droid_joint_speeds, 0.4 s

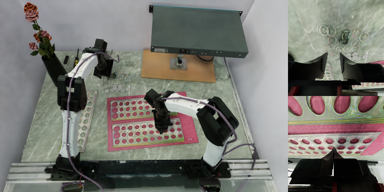R joints 43 103 63 -50 0 38, 190 -101 20, 0 0 -100, 7 -100 0, 0. L joints -11 138 122 -53 0 0, 516 208 39, 36 -6 -93, -18 -98 0, 44. Camera -170 6 949, 52 -2 -85, -2 -100 1

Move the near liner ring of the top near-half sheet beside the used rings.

[0.00, 0.00, 0.00, -0.01, 0.00, 0.00, 1.00, -0.08, -0.37, -0.55, 0.05, -0.02, -0.04, 0.48]
